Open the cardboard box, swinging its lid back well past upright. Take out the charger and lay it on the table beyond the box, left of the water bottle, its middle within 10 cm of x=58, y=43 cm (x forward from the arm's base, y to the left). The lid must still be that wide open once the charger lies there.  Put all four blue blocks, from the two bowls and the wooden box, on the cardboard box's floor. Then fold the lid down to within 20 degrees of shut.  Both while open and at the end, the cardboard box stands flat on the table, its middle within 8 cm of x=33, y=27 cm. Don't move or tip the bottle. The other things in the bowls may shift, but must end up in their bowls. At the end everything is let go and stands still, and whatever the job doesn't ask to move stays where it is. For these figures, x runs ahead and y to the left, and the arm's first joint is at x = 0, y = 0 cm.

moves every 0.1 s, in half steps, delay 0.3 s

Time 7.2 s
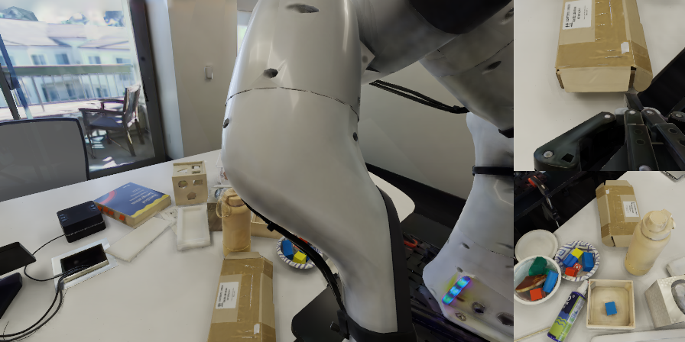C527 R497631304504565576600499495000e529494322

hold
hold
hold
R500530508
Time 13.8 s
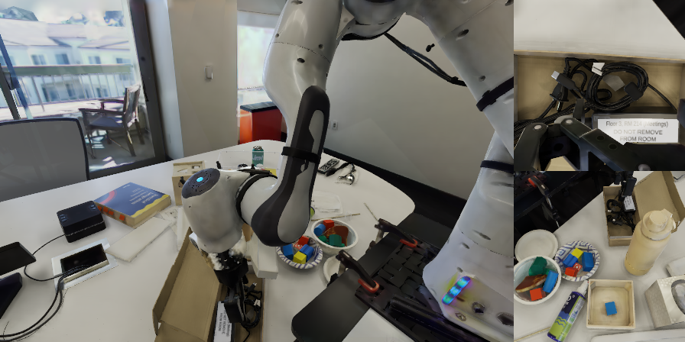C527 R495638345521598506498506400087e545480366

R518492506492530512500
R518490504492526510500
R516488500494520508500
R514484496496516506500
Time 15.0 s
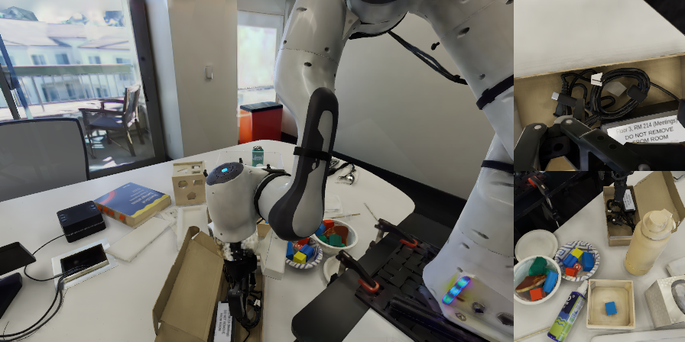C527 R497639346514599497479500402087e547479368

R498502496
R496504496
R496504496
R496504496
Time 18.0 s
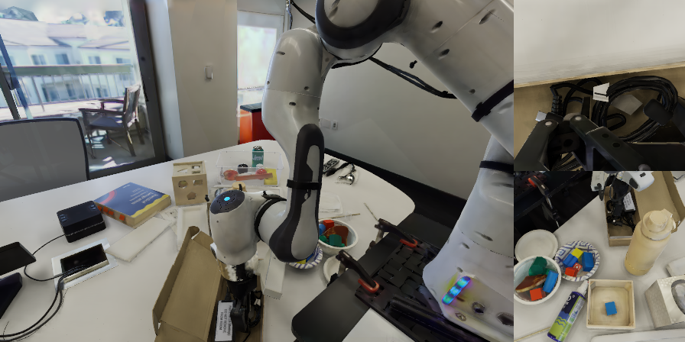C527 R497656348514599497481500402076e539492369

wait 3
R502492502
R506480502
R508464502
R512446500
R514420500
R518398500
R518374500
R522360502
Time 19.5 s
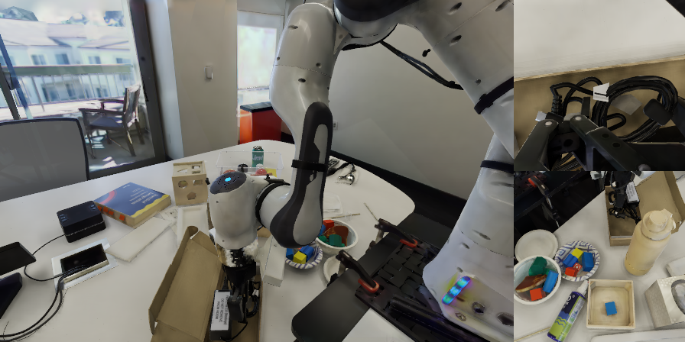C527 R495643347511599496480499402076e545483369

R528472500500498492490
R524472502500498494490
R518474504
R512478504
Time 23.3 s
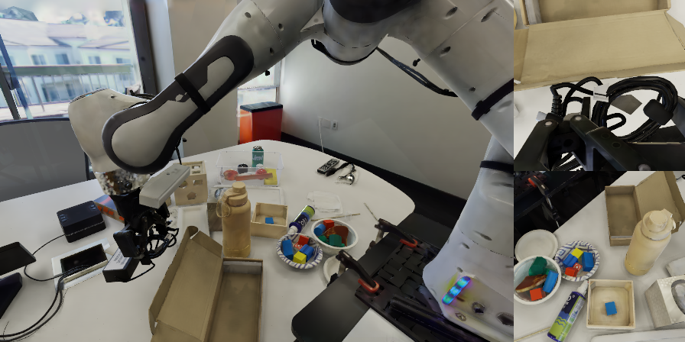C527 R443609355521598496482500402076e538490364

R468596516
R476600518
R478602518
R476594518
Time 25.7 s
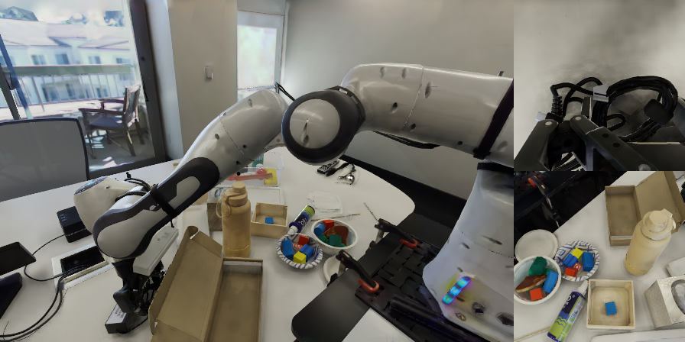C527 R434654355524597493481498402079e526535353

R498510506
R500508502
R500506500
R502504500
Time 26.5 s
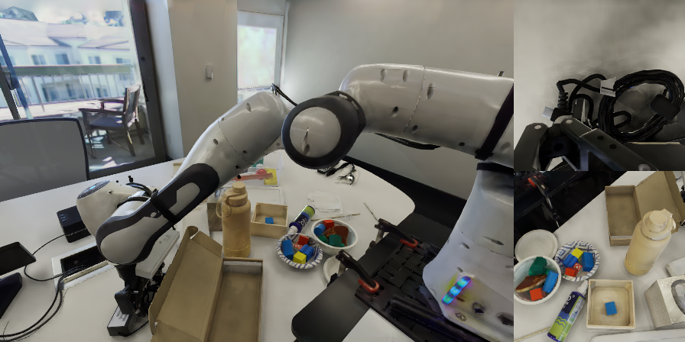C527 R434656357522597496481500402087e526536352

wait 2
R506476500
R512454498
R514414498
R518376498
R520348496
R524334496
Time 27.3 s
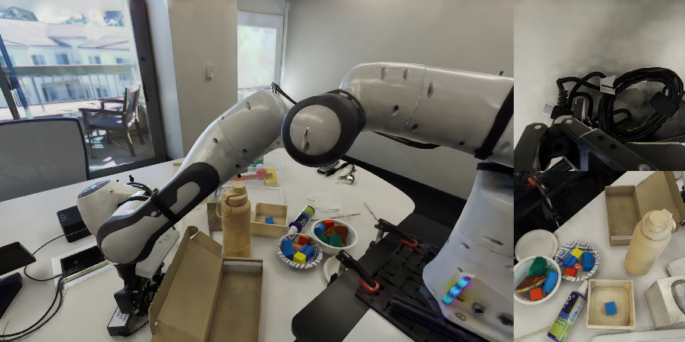C527 R433655357521598496481500402087e526534353

R534332494500500494500
R544334492500500492500
R576350491502498492500
R604366491504496494500
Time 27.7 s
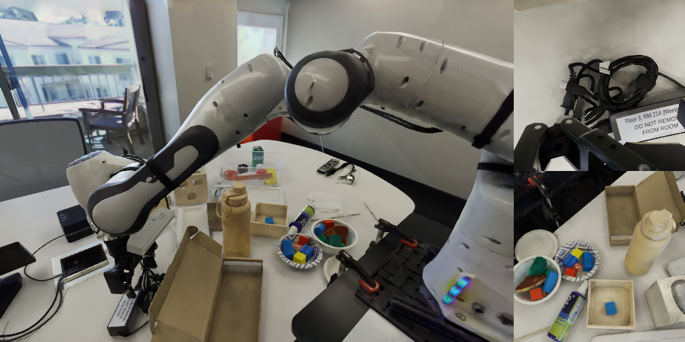C527 R430637358518598496481499402087e527519356

R630406493506496496500
R642438495508496500500
R642462495508494502500
R644474495510494502500
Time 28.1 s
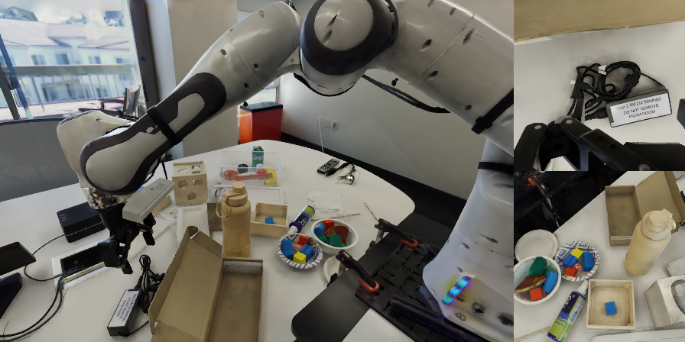C527 R434617358518598496481499402087e531501359

R642476495510494504500
R634474495512492506500
R632476501512492506500e578394481
R632478507514490508500
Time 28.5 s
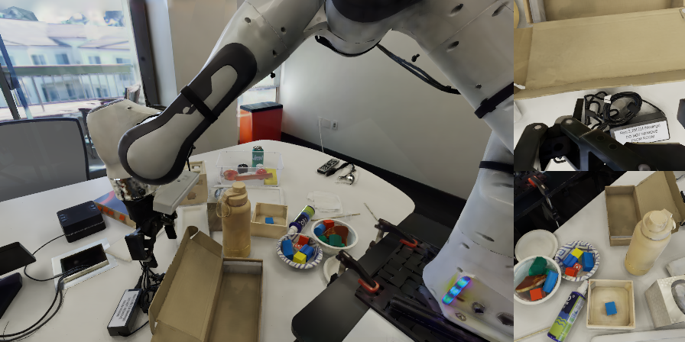C527 R449613358517598497483500402087e540485362

R626480513514490508500
R626484525514490508482
R622488533514490508482
R616492537514492508485
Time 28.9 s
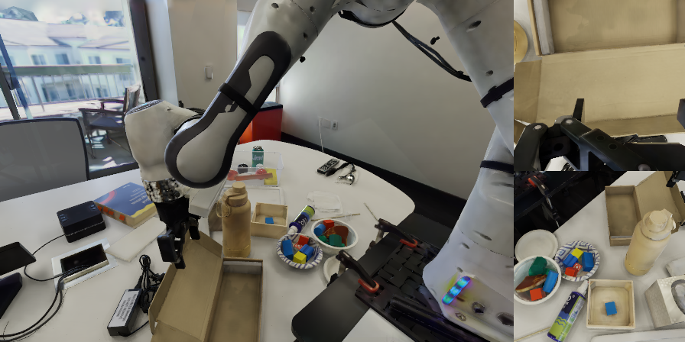C527 R463613358514599499485501401087e548474362

R610498541514492510495
R606502543514490510500
R600504543512490510500
R600504543512490508500
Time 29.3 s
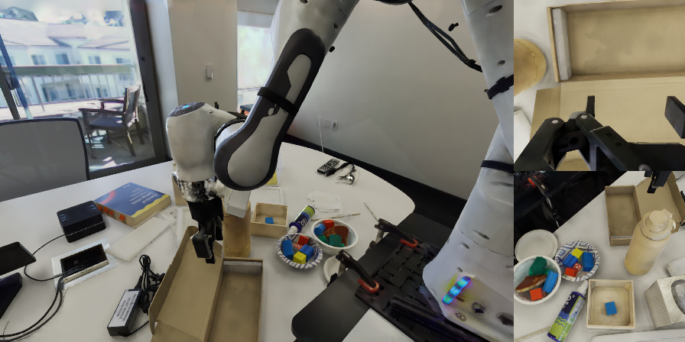C527 R478615363510599503487504401069e555467361

R598506543510490510500
R592504541510490510500
R592506541510490510500
R590508539510490508500
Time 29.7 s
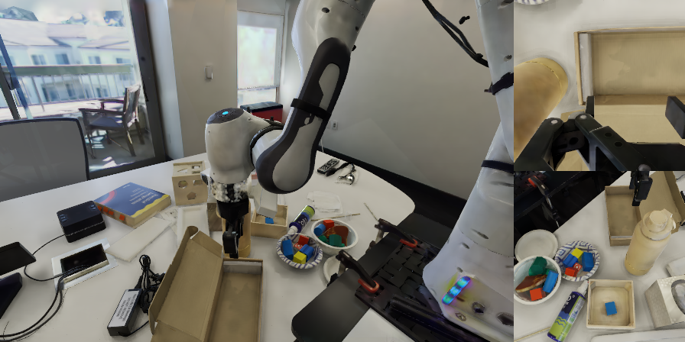C527 R490618371505600508490508401070e559464362

R586508535510490508500
R582512533508490508500
R578518531508490510500
R572522529506492508500
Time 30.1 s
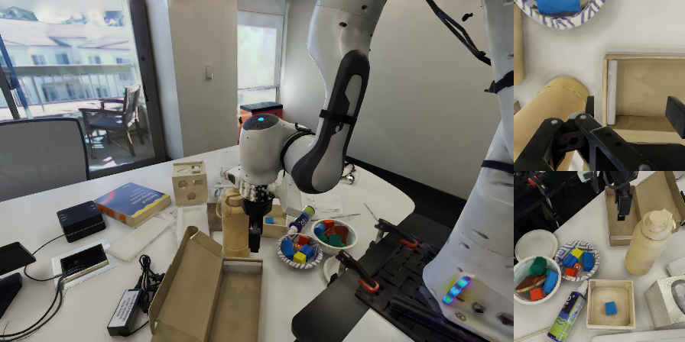C527 R502622380500599512493512401070e561463363

R560528519504492506500
R546530514502494504500e468530510
R540538522504492506500
R536544528504492506500
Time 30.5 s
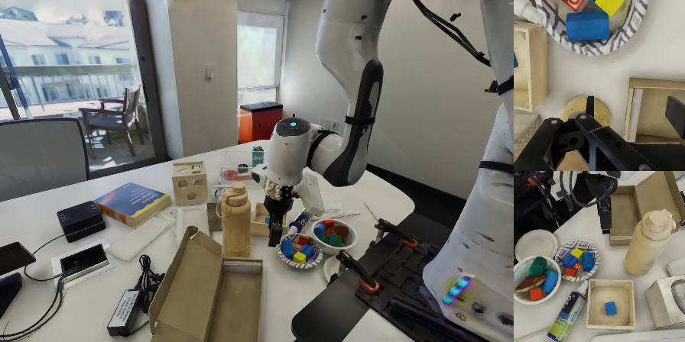C527 R514624388494598517495517401070e560464363

R528538526502494506500
R526536532502496506500
R520530528502496506500
R516526520504494508500
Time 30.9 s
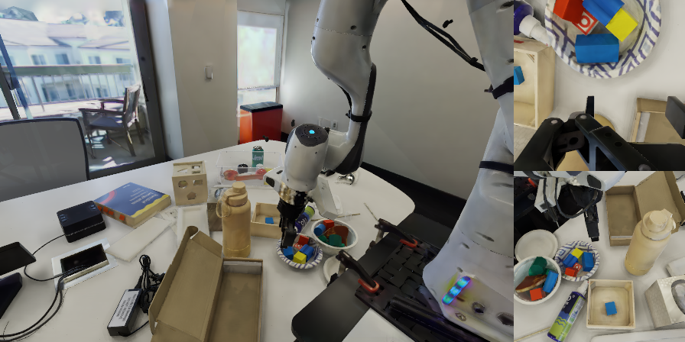C527 R521629391492598518498518402070e558467367

R512522516504494506500
R508518512504494506500
R504514510504496506500
R500512508504496506500
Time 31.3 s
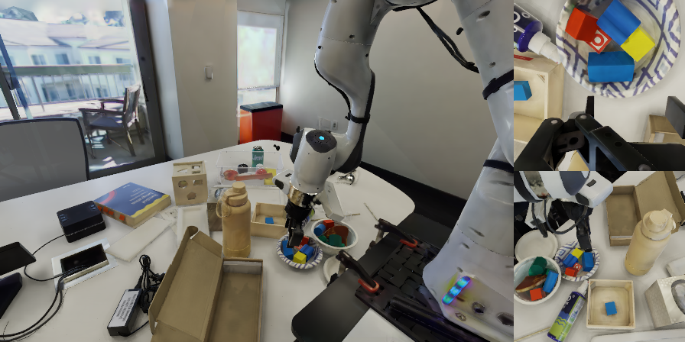C527 R527633396490598519498519402070e562471377

R500510508504496506500
R502510508504494506500
R502508508504494506500
R498506504502494504500
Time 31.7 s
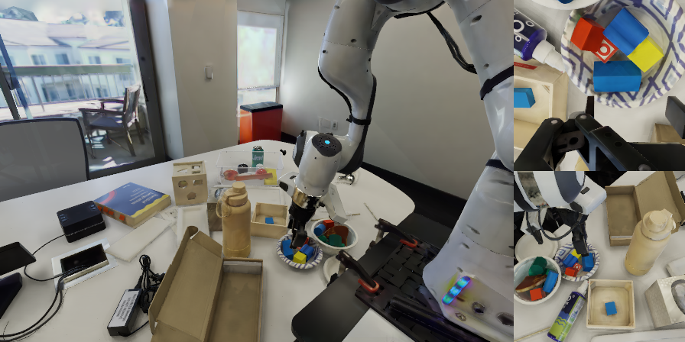C527 R529635398489597520498520402070e565472381

R494502500
R490500498502496504500
R490498496502496504500
R490498496502496504500
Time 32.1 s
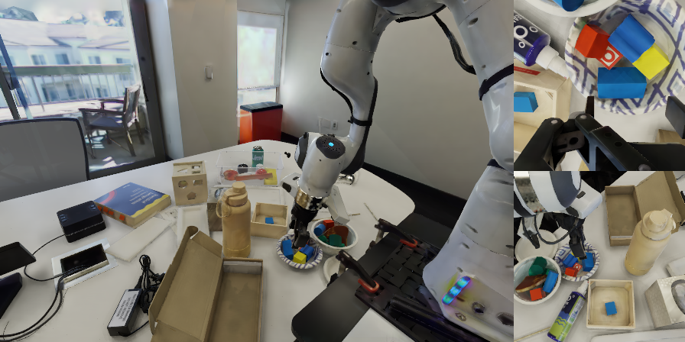C527 R530637399488597520498520402070e567473383

R492498498
hold
hold
hold
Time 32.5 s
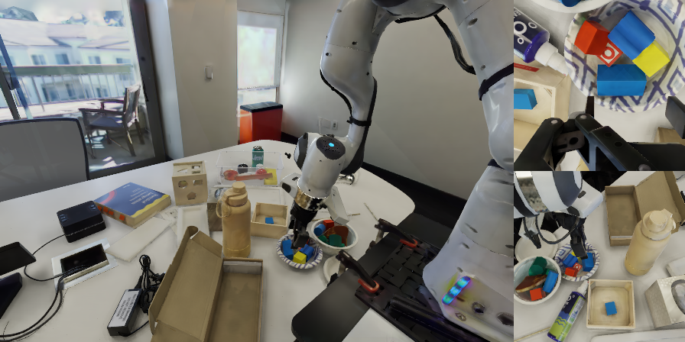C527 R529637399487597520499520402070e567473384

hold
hold
hold
hold
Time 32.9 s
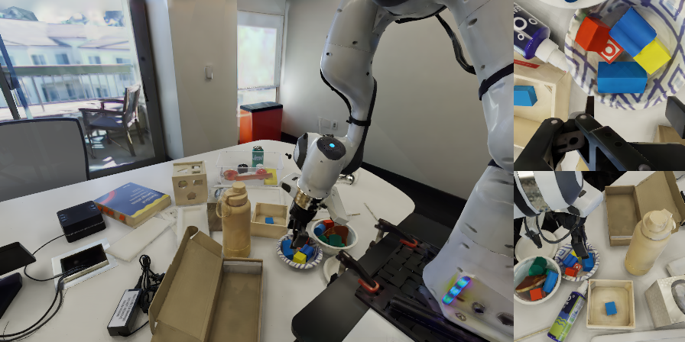C527 R529637399486597521500521402070e567473384

R496526510
R488554524
R486560526500502500500
R486570520
R488572514
R492562506
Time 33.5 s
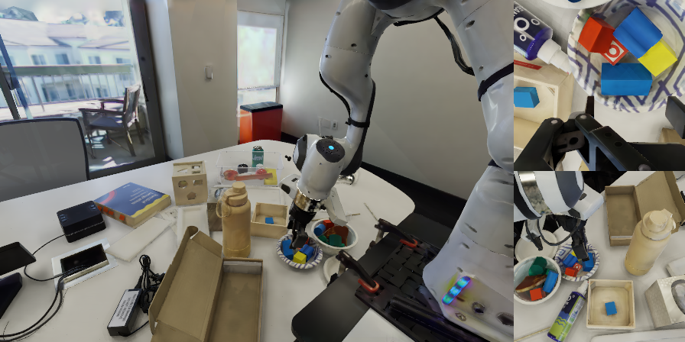C527 R529639401486597522500522402070e567475385

R496550504
R496536502
R496526502
R496516502
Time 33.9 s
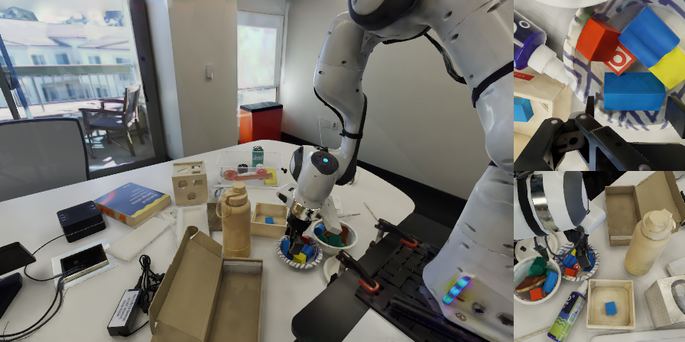C527 R528648403486597522499522402070e565483390

R498508502
R500506500
R500506500
R500506500
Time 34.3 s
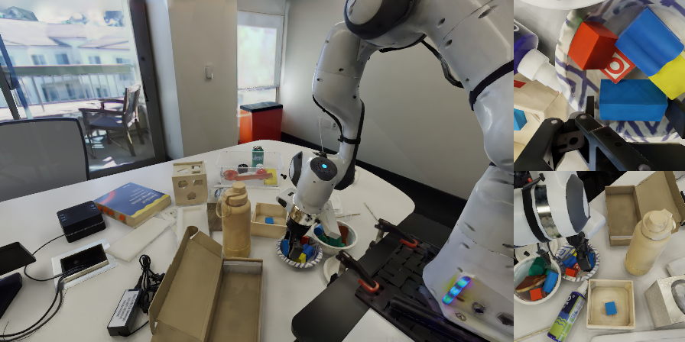C527 R528651403486597522499522402070e565486392

R500506500
R500506500500500498460
R500506500500500500460
R498504502500500500460e504504506
R498502502500500500460
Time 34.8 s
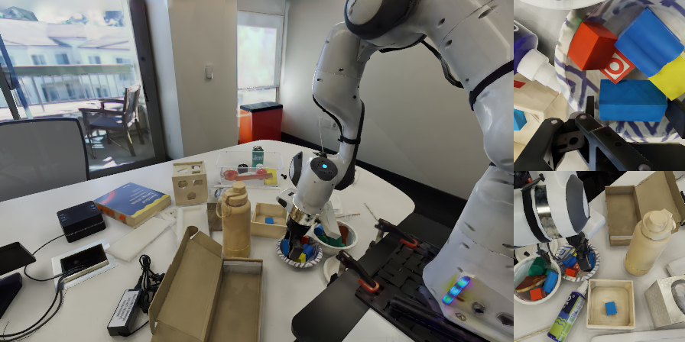C527 R528651403486597521499521402068e565486393

R498502502500500500460
R498502502500498498460
hold
hold
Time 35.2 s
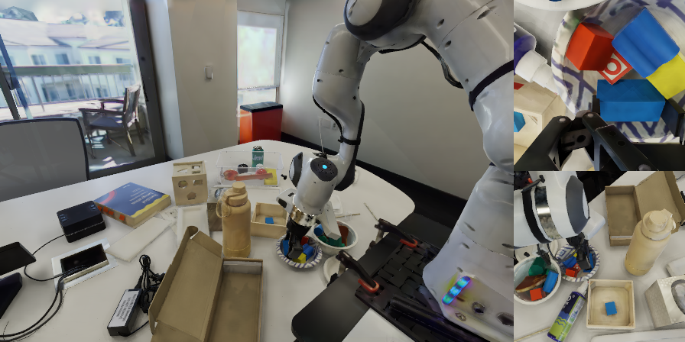C527 R528652402486597521498521402061e565487393

hold
hold
R506490494
R512478488
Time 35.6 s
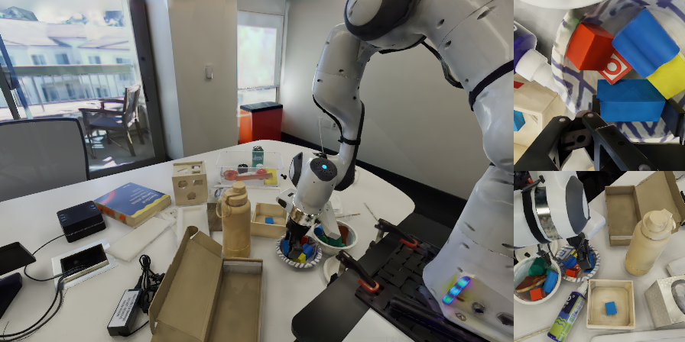C527 R528652403486597521499521402061e565487393

R522454478
R532430466
R536400460
R538374460e547380434
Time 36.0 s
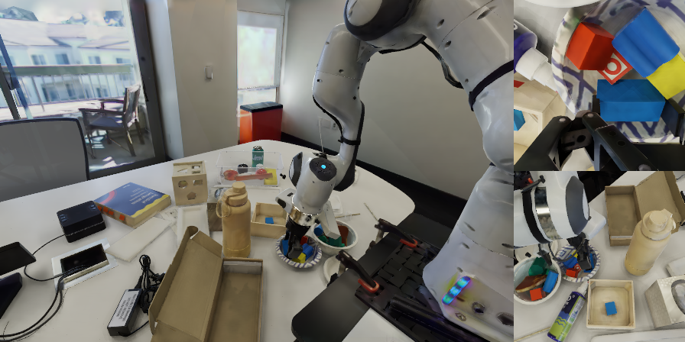C527 R528652403486597521499521402061e566486393

R530386468e545394440
R526410476
R524438480
R522458482
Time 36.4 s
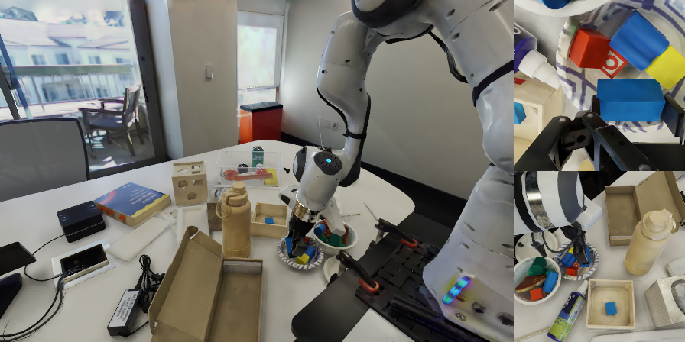C527 R530645399487597521500521402061e567481390

R520468482
R518472484
R514472488
R508476494
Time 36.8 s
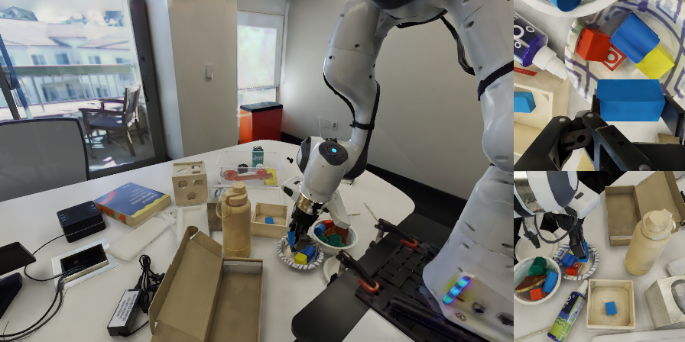C527 R531639398487597522500522402061e570474386

R502482500
R498492500
hold
R498506500
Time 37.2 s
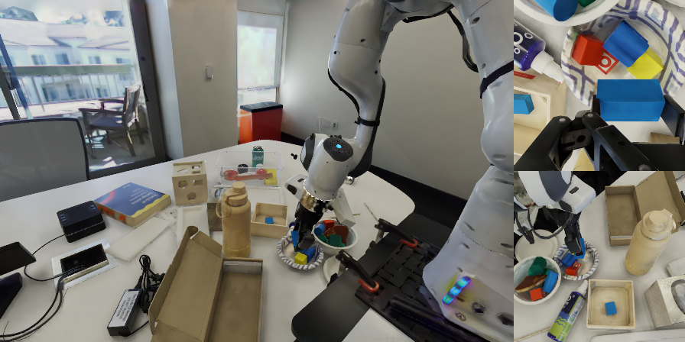C527 R533636396487597521499521402061e571472385

R498508500
R498508500
R498508500
R498508500
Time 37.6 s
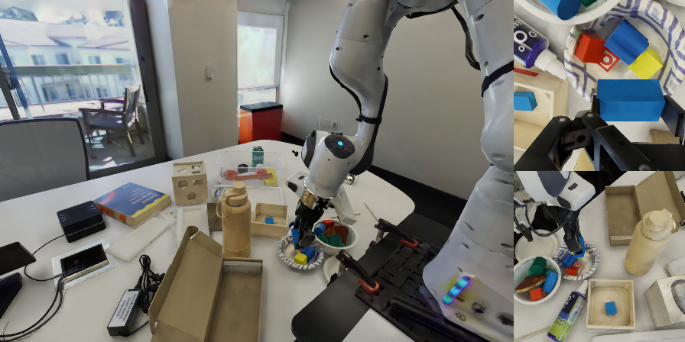C527 R533634396487597521499521402061e572470384

R498508500
R498508500
R498506500
R498506502
R496504504
R498502504
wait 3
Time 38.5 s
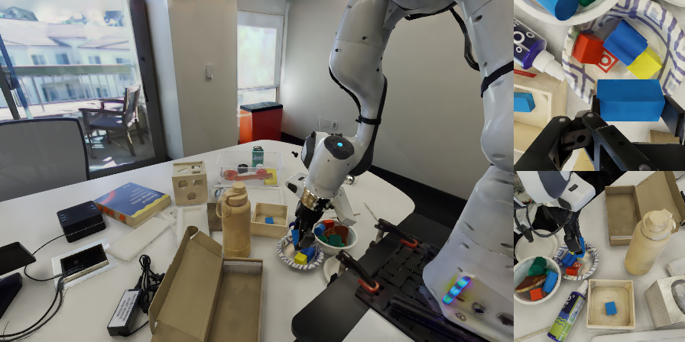C527 R533635396487597521499521402061e572471384

hold
R480494478498502500490
R460490456496502498490
R449486447494502496490
R441482437494500496490
R439478435494500496490
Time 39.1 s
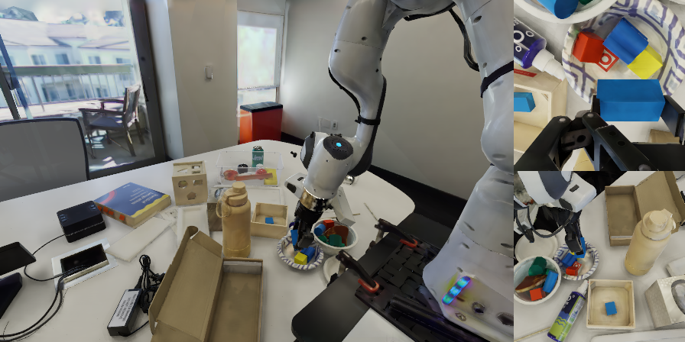C527 R532635396487597520498520402061e571471384

R445476445494502496490
R447474445494502496490
R445472445494502496490
R451474448
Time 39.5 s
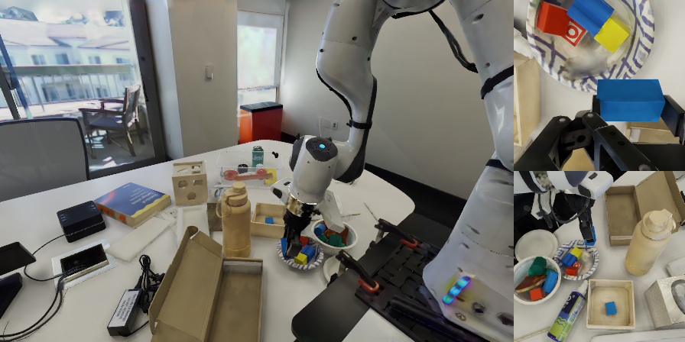C527 R523635386490598516498516401061e563471378

R451476444496500496490e488482458
R453478438494500496490e494482466
R461482442494502496490
R463484440496502494490
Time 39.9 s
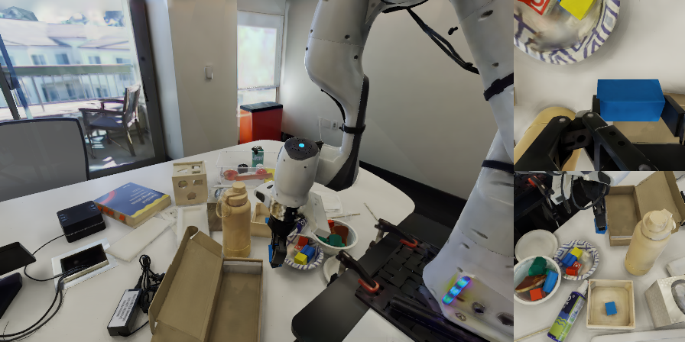C527 R513633377492599513496513401061e557471371

R461488436496502494490
R467490442498500492490
R465496438498500490490
R461500438498500490490
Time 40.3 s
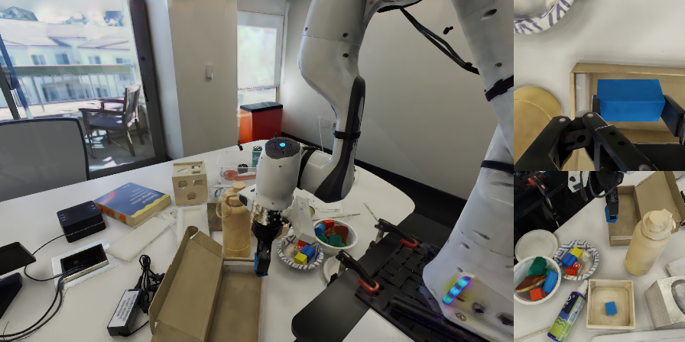C527 R503632368492599508495507400060e555470367

R463504446498502490490
R457508444498502490490
R453512442496502490490
R457512448496502490490
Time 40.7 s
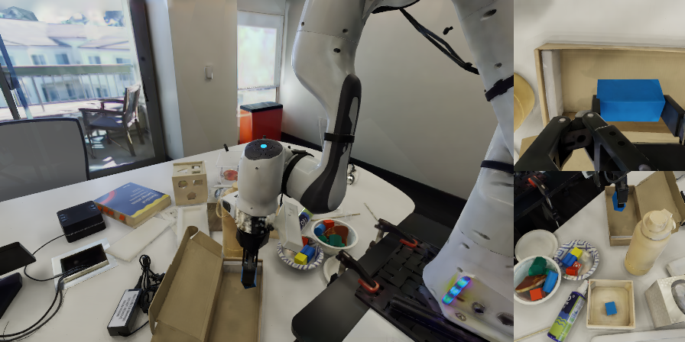C527 R495630358494600505495505400060e553471365

R453522446496502490490
R451530446496502490490
R458534452498502492490
R466558464498500492490
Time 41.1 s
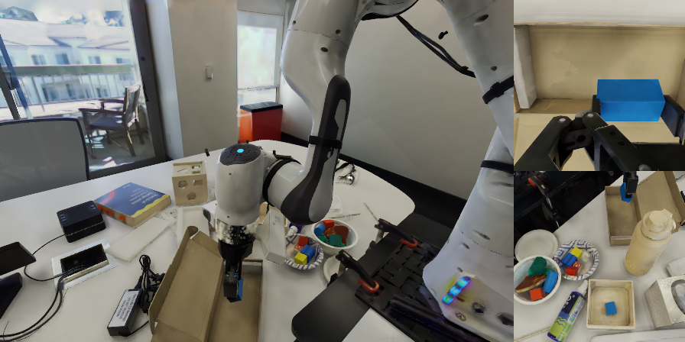C527 R487630349496600502494502400060e550473365

R476574478500500492490
R484582488502502492490
R492568498504502492490
R498560502504502494490
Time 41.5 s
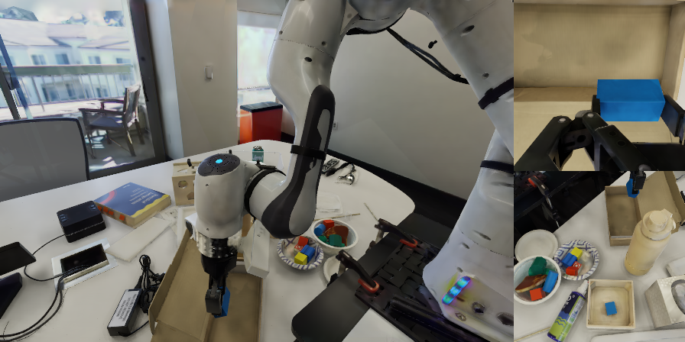C527 R479634342497600499494499400060e545479365

R500550504506500496490
R502542506506500498490
R504538504506500498490
R502530502
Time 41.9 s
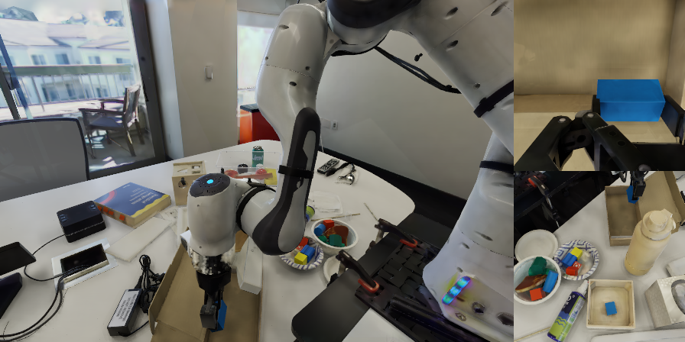C527 R478644340499600497493497400060e540487366

R504526500
R508522500
R510522500
R510518500
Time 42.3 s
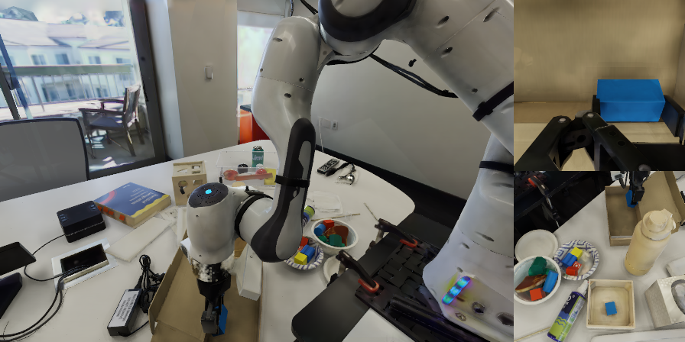C527 R478648341501600498494498400060e538491366

R508516498
R508514498
R506510498
R506508498
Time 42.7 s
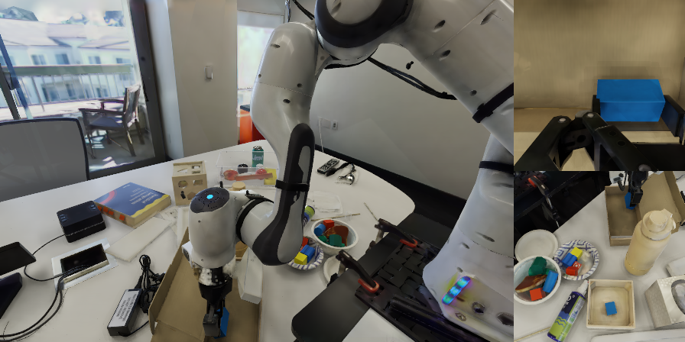C527 R479651341501600499494499400060e537493365

R506506500504502502514
R504506500504502502511
R504506500504502502511
R506504498504500500506
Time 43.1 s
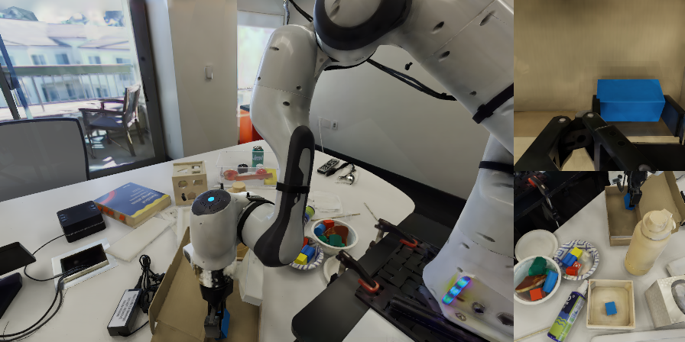C527 R479652341501600499493499400060e537493365

R504504498
R504502500
hold
R502502504
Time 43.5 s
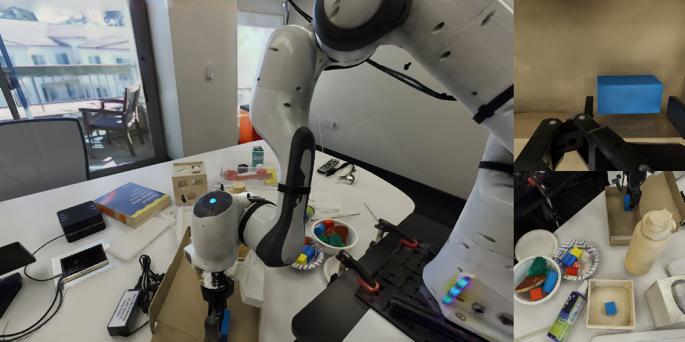C527 R480652341500600500493500400072e536493365

hold
hold
hold
hold
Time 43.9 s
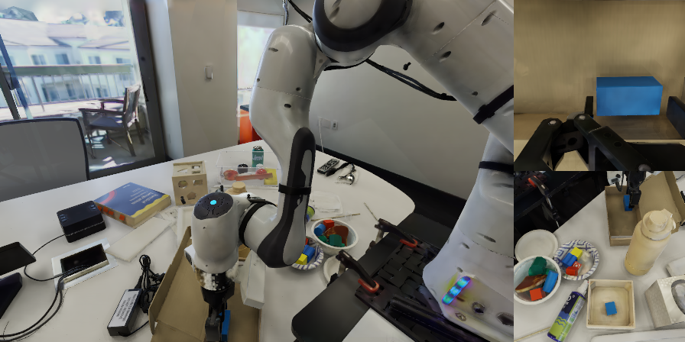C527 R480652341500600500493500400072e536493364

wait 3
R508474500
R516448498
R526410504500502500500
R536374510500504498500
R556376535500514498468
R575394557502522496468
R583422563502524496471
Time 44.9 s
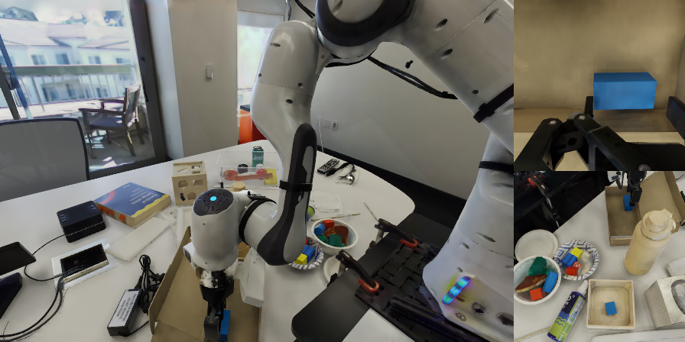C527 R479648340499600500493500400072e538490365

R589446567500528496481
R585462565498532496489
R577470563498532498500
R573472565496534500500
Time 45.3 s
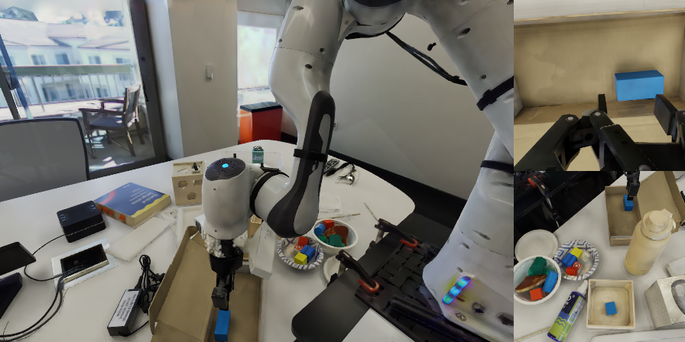C527 R485636348499600501484501401046e547479367

R571472567496536502500
R569472563498536502500e542458500
R569472565498536504500e544458498
R569470563498538504500
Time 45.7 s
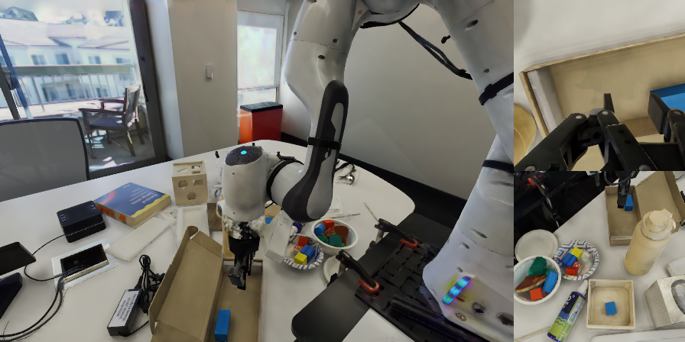C527 R495635359501600501470502405039e552475370

R565470559498536504500
R565470561498536504500
R567470563498536504500
R563472561496536504500
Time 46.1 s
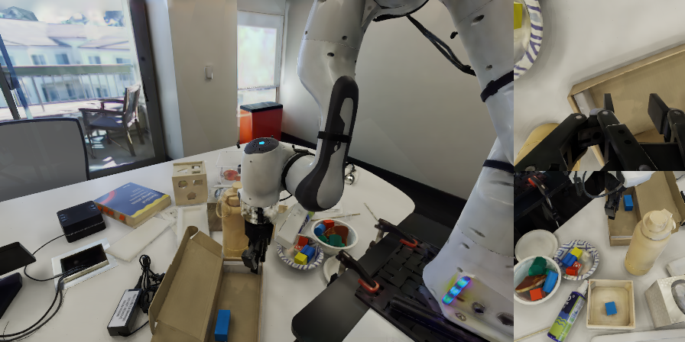C527 R504634371502600501454502411039e557472373

R561472565496538504500
R557474569496538504500
R553476567498536504500
R545480572498536504500
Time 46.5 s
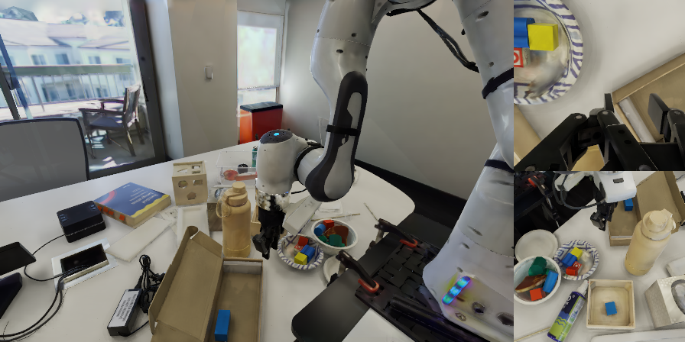C527 R512633382502600501440502420039e562470375

R539484576498538504500
R531486574498536504500
R517490582498536504500
R507496586498536502500
